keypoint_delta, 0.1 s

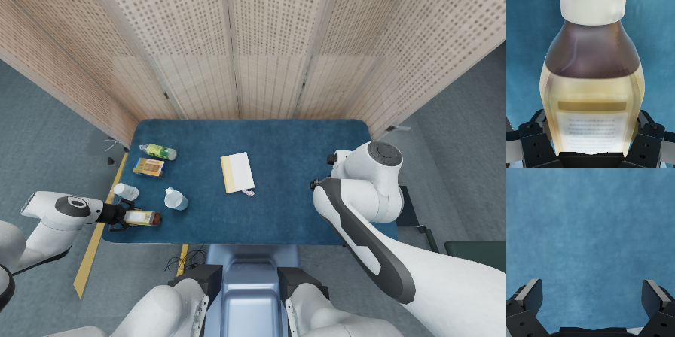R 278 654 170, 0 100 0, 99 0 -15, 80. L -543 815 91, 42 91 -3, 7 0 100, 58. Camera 870, 0 93 38, 100 0 0

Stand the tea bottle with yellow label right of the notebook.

R500500500505500500496500501 L531429510498500461504501540
